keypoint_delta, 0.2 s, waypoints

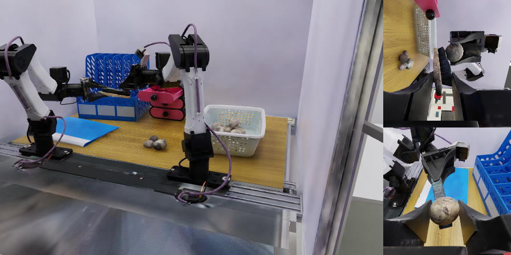R -280 261 1172, -98 0 21, 21 5 98, 47. L -367 292 1173, 96 3 27, 2 -100 3, 32. Camera 493, 0 36 93, 100 0 0

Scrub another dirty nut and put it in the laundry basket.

R480508505509511532488509445 L498497502499532503500468505
